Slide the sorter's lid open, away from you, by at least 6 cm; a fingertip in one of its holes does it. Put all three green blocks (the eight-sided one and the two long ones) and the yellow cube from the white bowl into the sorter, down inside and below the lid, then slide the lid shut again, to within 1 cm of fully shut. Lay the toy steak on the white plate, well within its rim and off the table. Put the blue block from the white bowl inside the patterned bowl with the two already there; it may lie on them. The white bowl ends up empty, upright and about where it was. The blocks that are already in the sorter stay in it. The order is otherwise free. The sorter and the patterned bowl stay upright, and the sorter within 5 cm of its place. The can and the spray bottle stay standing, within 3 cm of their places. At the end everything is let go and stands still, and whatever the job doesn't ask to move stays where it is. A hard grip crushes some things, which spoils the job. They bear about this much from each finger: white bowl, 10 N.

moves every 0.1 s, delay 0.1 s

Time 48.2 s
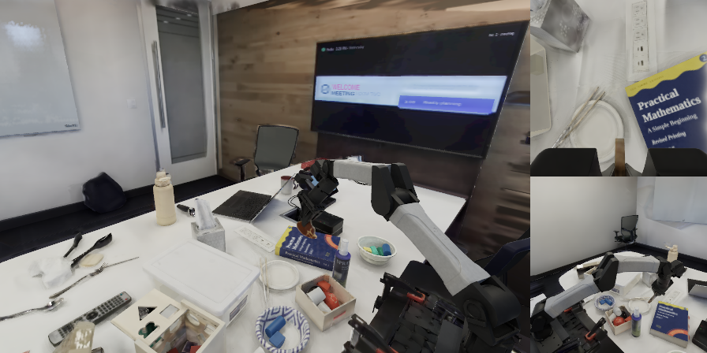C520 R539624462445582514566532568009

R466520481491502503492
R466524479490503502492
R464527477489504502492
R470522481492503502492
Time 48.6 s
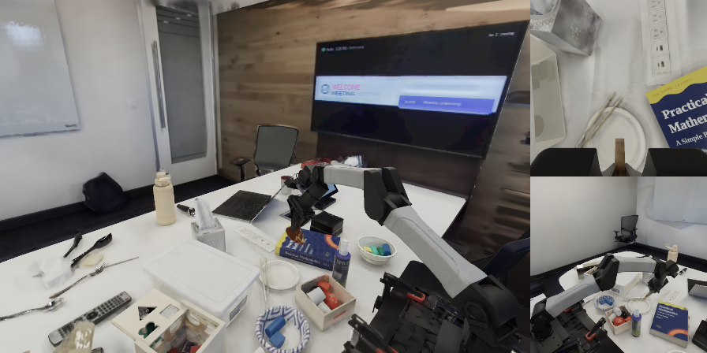C520 R529627457443581510566539564009

R473521480492502502492
R479523479492502502492
R483526477491503501492
R486524476491502500492
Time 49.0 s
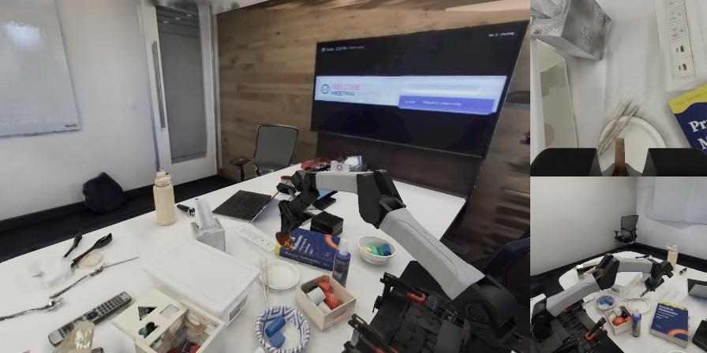C520 R520632454440579509566543561009

R489511482494501500492
R489504486497501501492
R491504487
R492501486497501500492
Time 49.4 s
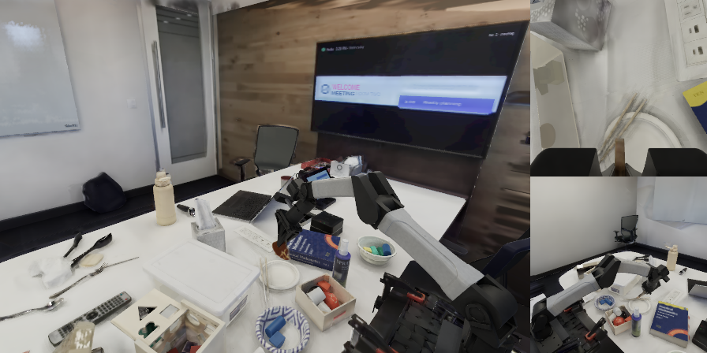C520 R518639449440580506567547557009

R490494489
R489489493500500502492
R491488494
R492488494
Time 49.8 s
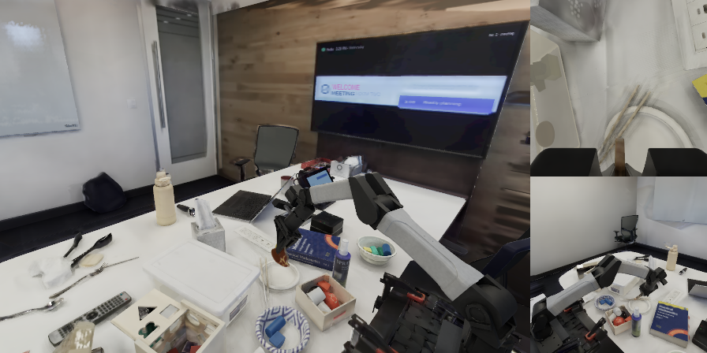C520 R516642446440580503568548555009

R491488493501500502492
R492487494
R492486495
R493485497
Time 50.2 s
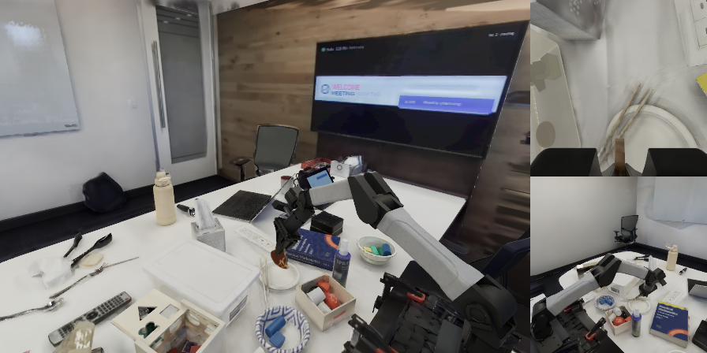C520 R516644445440580503568549554009

R494484498
R494484498
R494484498
R494486499
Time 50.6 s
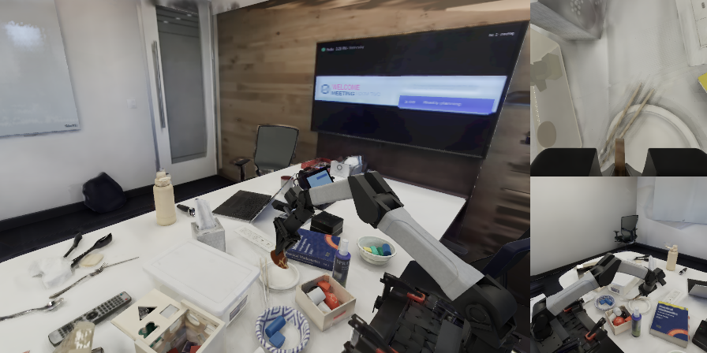C520 R516643444440580504568549554009

R496491499
R499498499
R501503499
R502504499
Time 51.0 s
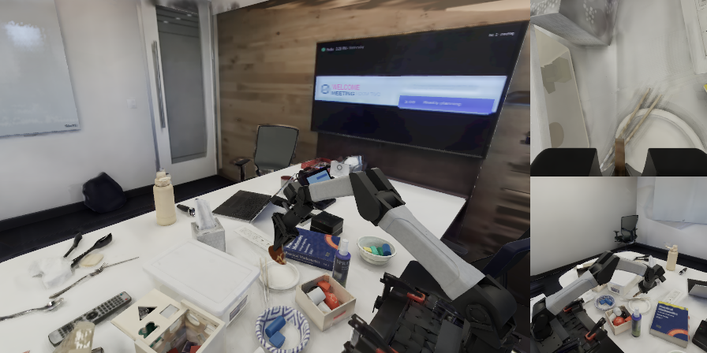C520 R514639444438579505567549556009

R502504499
R501503499
R501503500
R501502501
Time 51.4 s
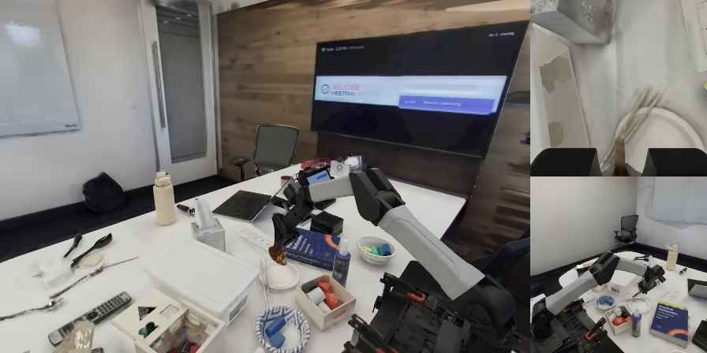C520 R514639444439579504567549555009

R501502500
R501502501
R501502500
R503517498498500499492
R504531495497500498492
R505533494496500497492
R507542492495500497492
R507549491494500496492
R507552491495500497492
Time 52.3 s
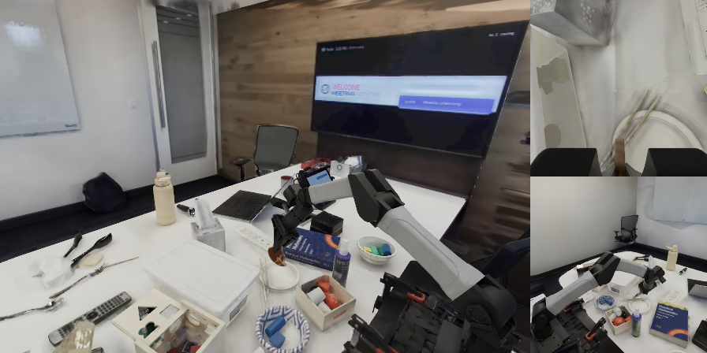C520 R514642445438578505567549556009

R506551492496500497492
R506544493497500498492
R506540492496500497492
R507536491496500497492
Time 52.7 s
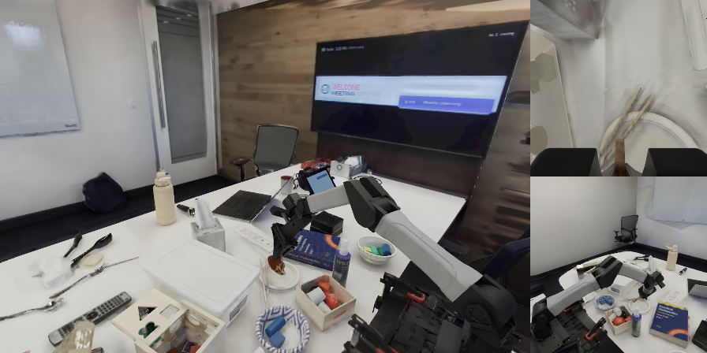C520 R514650445438578505567549556009

R506534492496500497492
R505527494497500498540
R505523495497500498540
R504521495498500498540
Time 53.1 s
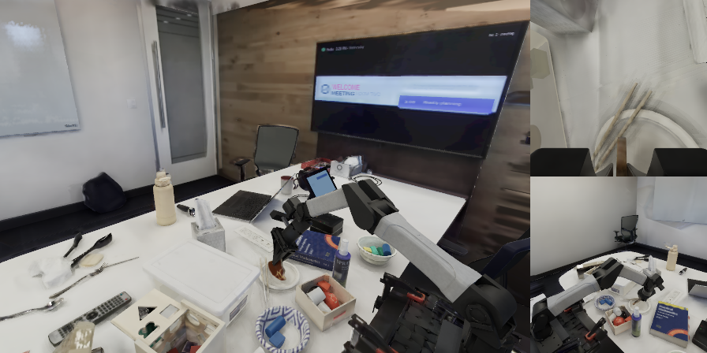C520 R514654444439579504567549555025

R504520495498500498531
R504517497498500499512
R503513497498500499507
R502507500499500499500
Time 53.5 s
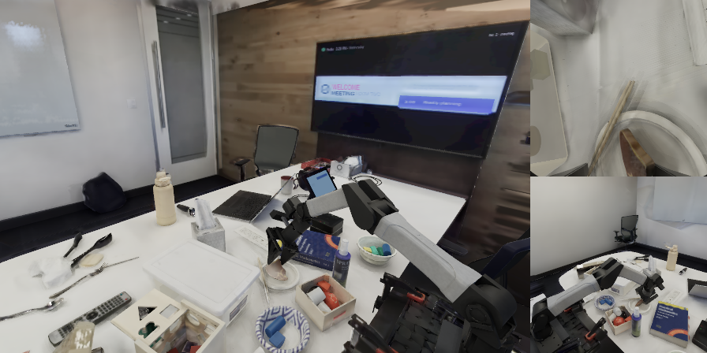C520 R514654444438579505567549556067

R500501502500500500500
R505491503502500497500
R510480504503500494500
R520467504504500488500
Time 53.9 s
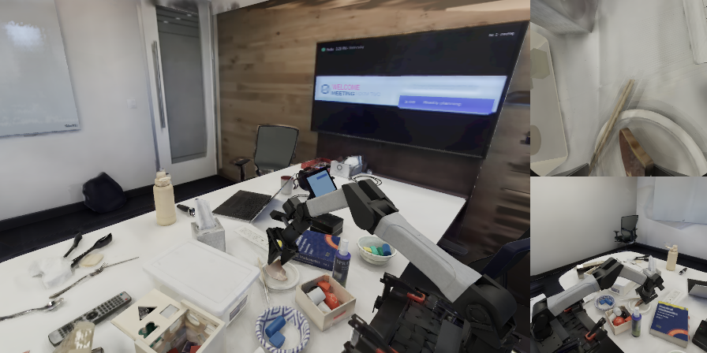C520 R515654443440580503568549555066

R527454507508500484500
R519452510509500489500
R511457510508499494500
R507479504504499496500
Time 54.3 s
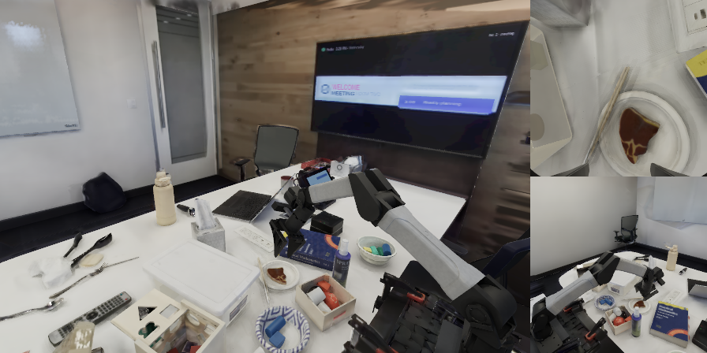C520 R520641443449586504573541555066

R507498501501499496500
R506503503502499497500
R504503504502499498500
R504503504502499498500
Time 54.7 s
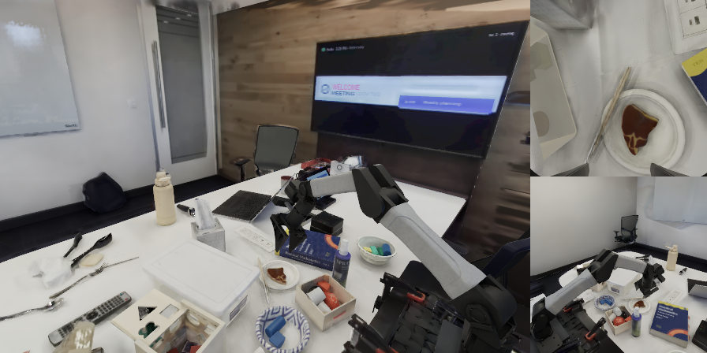C520 R521638442450587504574539555066

R504503504502499498500
R504503504502499498500
R503503504502499498500
R503502503
R502502503
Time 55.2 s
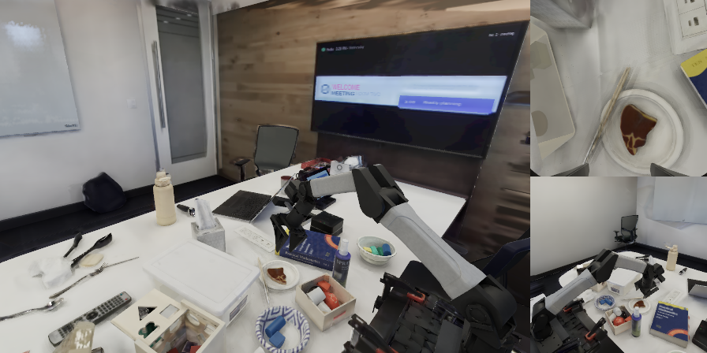C520 R521638442451587505573538556066

R501501502
hold
R500502500
R500504499
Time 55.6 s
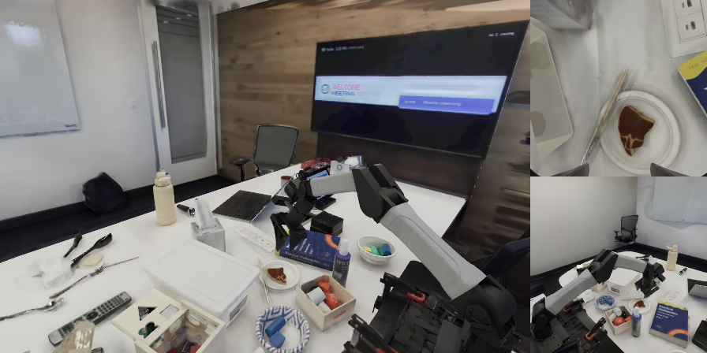C520 R521638443451587506573537557066

R500504499
R500503499
R500504499
R501504498
R501505498
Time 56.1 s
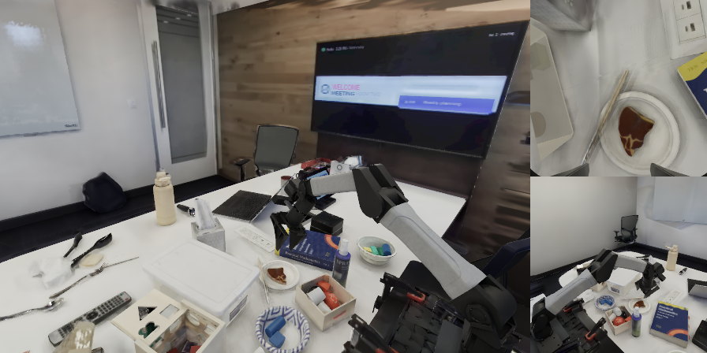C520 R521637444451587506573537557066

R501505498
R503505500
R510505504501499499500
R521504511503497498500
R535503519505495497500
R551504528507494495500
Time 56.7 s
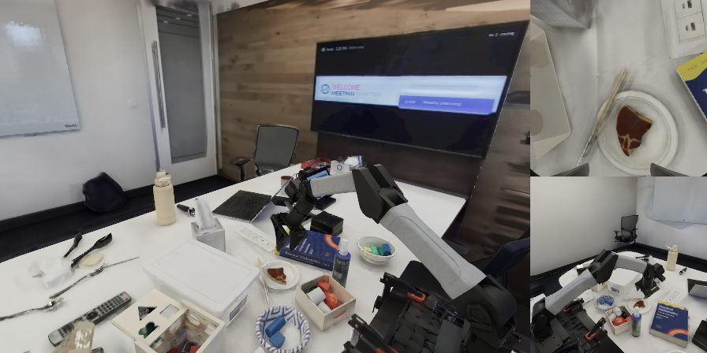C520 R523638444452587506572536559066

R564504535509492494500
R572503539511490494500
R577503539512487493500
R582502537512485492500
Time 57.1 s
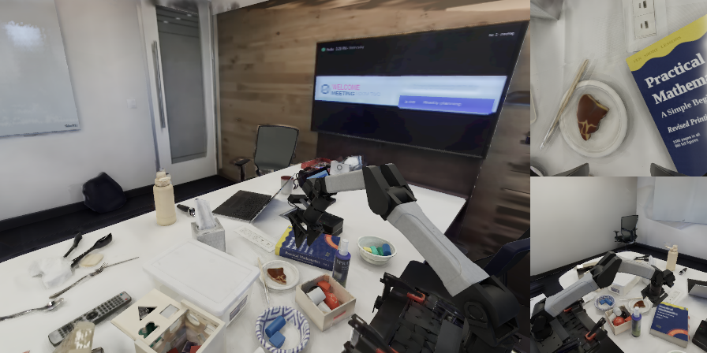C520 R543639454456589509571528565066

R586502534513484492500
R589502531513482491500
R591501526511481491500
R591500521511481491500
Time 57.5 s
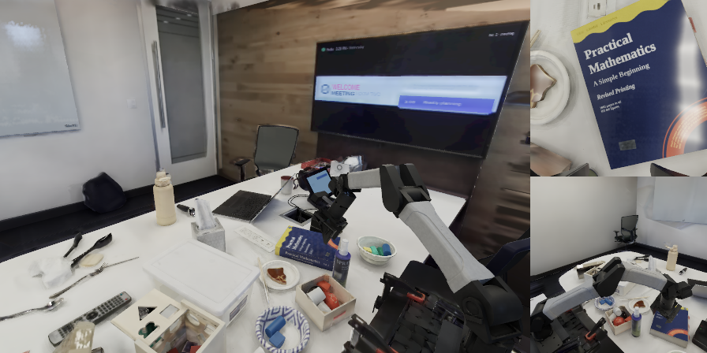C520 R571640463462592512563517575066

R587499520511481491500
R583499513510481491500
R577499510509481492500
R569498506508482493500
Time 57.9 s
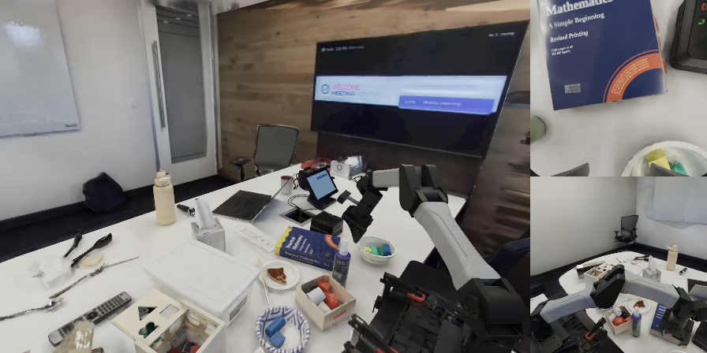C520 R599640468467593514552506585066

R560498504506484494500
R550498503505486494500
R538499503505489495500
R524499502504492497500
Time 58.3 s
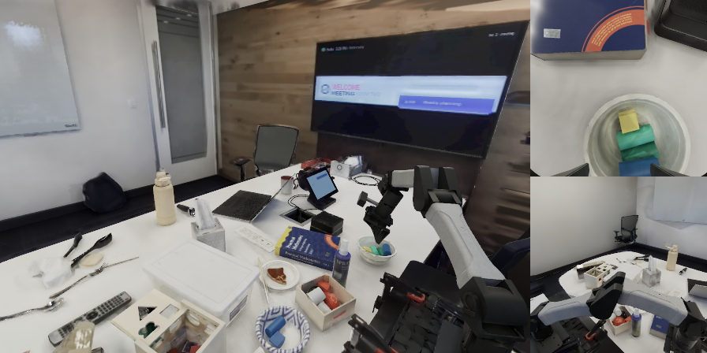C520 R618640468470594514541499591066

R513499501502495498500
R506499500501497499500
R504499500
R504499500
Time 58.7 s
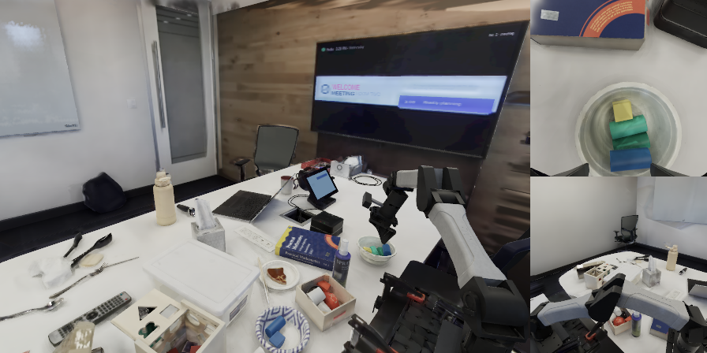C520 R622640469471594515536497593066

R504499499
R504499500
R504499500
R503499500
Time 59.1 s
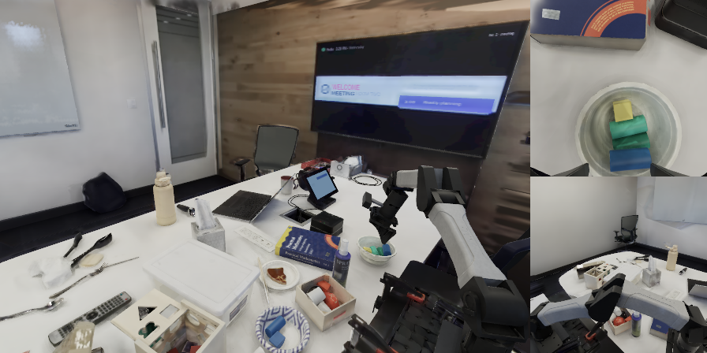C520 R622640469471595515535496594066

R503499500
hold
hold
hold
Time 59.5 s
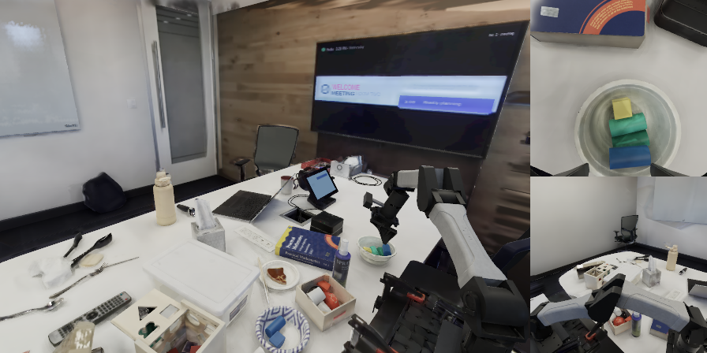C520 R623640469471595515536496593066

hold
R506504502501500501508
R510507504501501501508
R513510505502501501505
R510510503
R505511503
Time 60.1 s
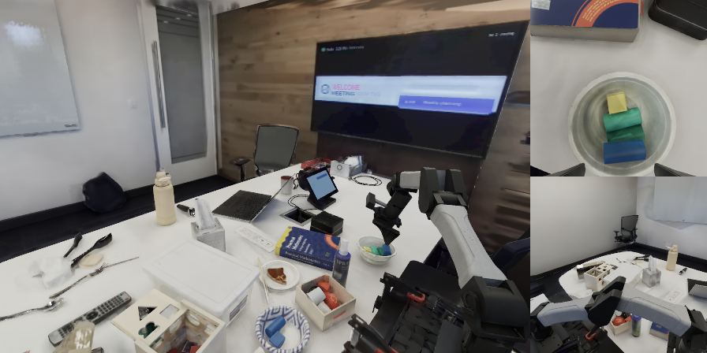C520 R627641469471595516537495593075

R501510505
R500510505501500502500
R500510504
R500508503
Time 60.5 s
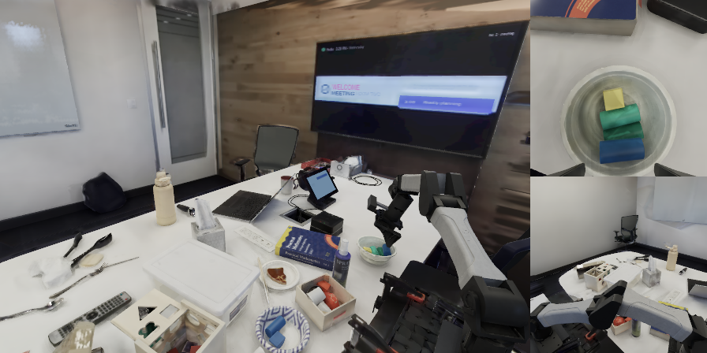C520 R628644470472595516537495593075

R499508502
R498509502
R497507503
R497506503
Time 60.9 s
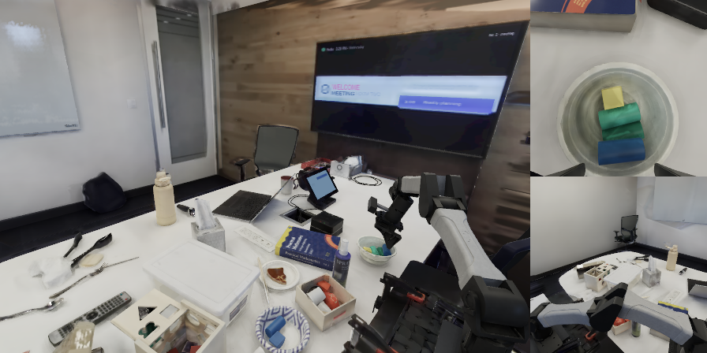C520 R629646470472595516537496593075

R497505503
R497503503
R497502503
R498502503
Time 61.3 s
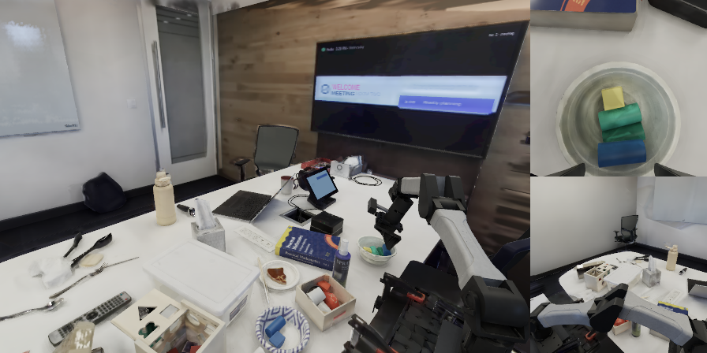C520 R629647470471594516537496593075

R498502502
R499502501
hold
hold
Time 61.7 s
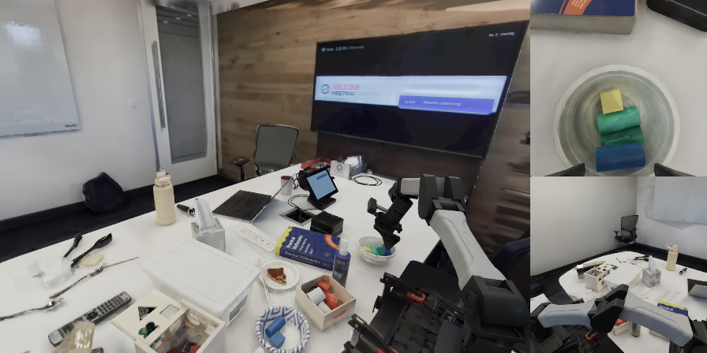C520 R628647471470594517537496593075

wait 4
R500506501501500500500
R501511503
R500513499
R499517495
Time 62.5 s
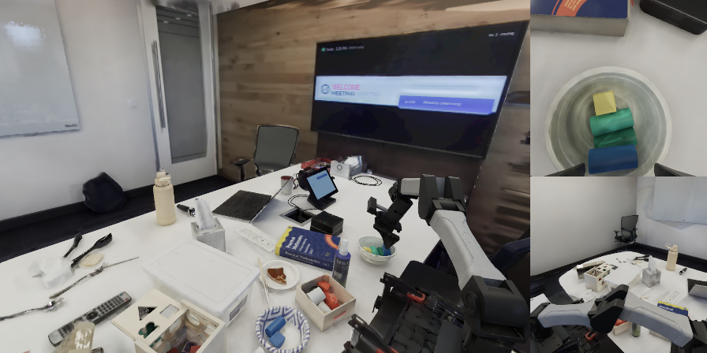C520 R628648473470593519537493593075

R499515497
R499512499
R500509500
R500508501501500499500
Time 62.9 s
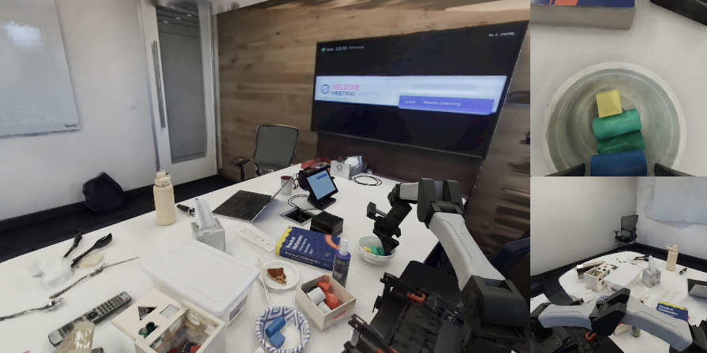C520 R628653471470594517537495593075

R500508501
R499507497
R498507492497500500500
R498507492497500500500
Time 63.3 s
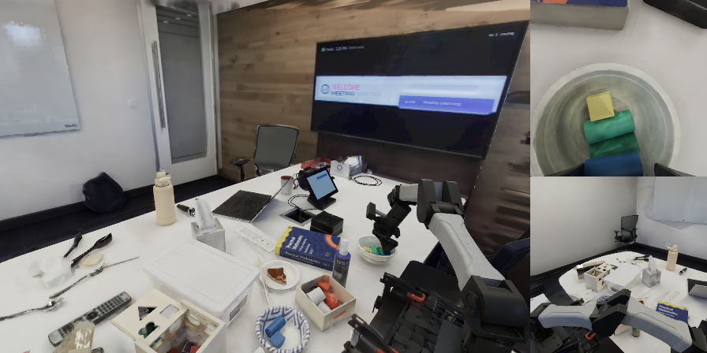C520 R629653474470593521537491592075

R498507492497500500500
R498507492497500500500
R498507492497500500500
R499505493
R499502497
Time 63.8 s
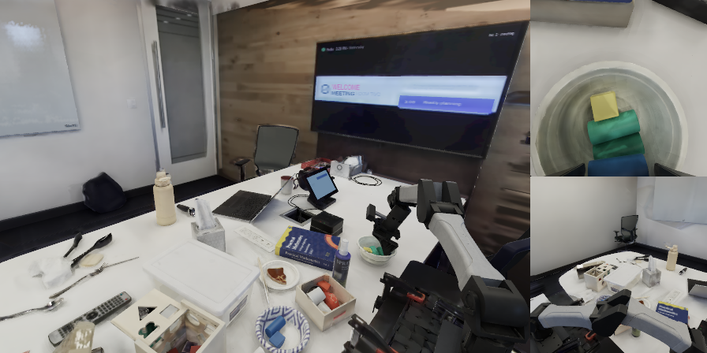C520 R628655472470594519537493593075

hold
R500497501
R500497501
R500498501
R500498501
R500498501
R500498501
R500498501
R500498501
R500498501
R500498501500500500460
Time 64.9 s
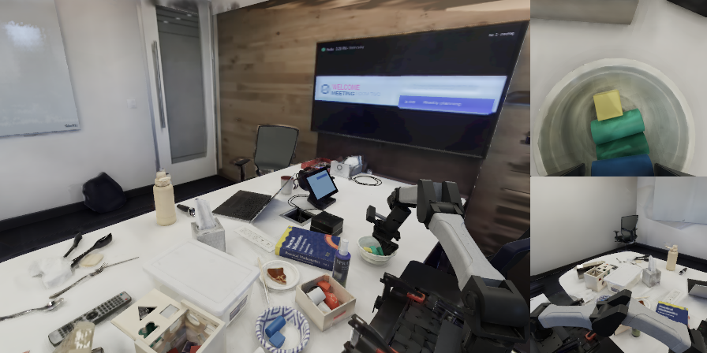C520 R629656471470594518537494593075

R499498501500500500460
R500498501500500500460
R501498501500500500460
R501492504502500500460
